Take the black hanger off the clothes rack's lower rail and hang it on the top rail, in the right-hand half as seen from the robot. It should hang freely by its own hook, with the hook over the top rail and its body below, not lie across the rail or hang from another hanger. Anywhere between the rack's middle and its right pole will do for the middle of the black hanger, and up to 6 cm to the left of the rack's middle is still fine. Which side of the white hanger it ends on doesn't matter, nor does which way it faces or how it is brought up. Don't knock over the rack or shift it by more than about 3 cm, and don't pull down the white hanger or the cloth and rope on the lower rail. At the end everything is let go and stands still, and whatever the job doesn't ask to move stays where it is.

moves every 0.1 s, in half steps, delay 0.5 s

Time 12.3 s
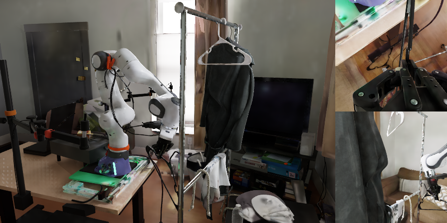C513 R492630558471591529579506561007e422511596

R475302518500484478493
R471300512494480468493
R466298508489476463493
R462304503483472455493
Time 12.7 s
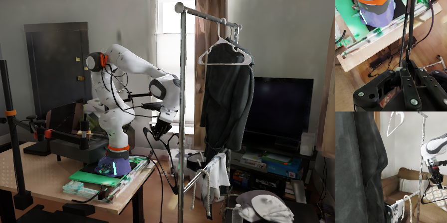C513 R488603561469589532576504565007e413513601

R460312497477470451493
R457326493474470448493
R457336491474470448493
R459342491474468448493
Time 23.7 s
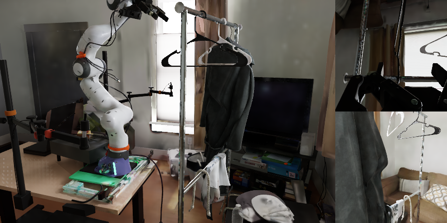C513 R500465549566562458554500584083e393521605

hold
hold
hold
hold
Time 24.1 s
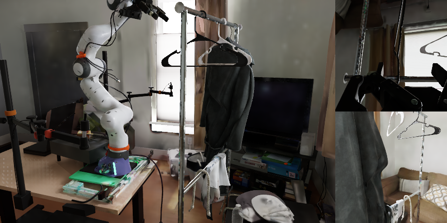C513 R500465549566562458554500584083e393521605

hold
hold
hold
hold
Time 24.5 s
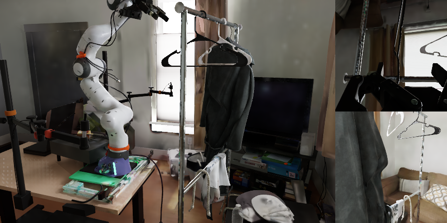C513 R500465549566562458554500584083e394521605

done
